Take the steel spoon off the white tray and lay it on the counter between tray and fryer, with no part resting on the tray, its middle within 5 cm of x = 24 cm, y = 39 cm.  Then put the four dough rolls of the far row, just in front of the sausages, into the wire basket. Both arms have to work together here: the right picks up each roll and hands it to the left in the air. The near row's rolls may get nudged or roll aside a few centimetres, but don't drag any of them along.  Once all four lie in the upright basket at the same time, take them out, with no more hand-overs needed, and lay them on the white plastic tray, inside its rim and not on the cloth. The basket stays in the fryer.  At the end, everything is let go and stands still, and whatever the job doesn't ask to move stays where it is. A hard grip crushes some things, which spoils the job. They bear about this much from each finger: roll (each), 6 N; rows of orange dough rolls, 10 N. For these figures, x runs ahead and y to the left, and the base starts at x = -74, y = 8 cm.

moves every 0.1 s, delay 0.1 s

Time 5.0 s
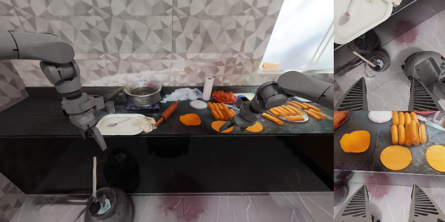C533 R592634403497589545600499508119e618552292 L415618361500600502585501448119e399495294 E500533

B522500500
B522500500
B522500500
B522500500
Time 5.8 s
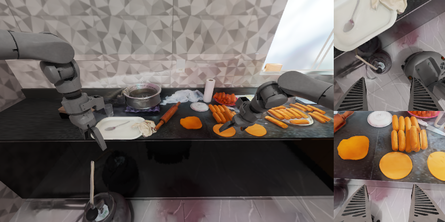C533 R594631403497589545600499508119e620550292 L418615361500600502585501448119e402492294 E500533

B522500500
B522500500
B522500500
B522500500
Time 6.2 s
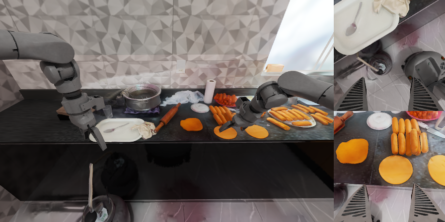C533 R596635399497589545600499507119e621554289 L419619359500600502585501447119e402496292 E500533

B522500500
B523500500
B523500500
B523500500
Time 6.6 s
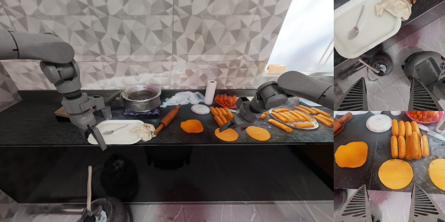C533 R594633401497589545600499507119e619551290 L417617361500600502585501447119e400494294 E500533

B523500500
B522500500
B522500500
B522500500
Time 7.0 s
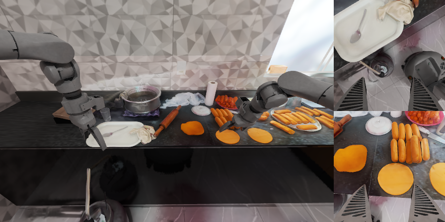C533 R591634403497589545600499509119e618553293 L415618361500600502586501448119e399495293 E500533

B522500500
B522500500
B522500500
B522500500
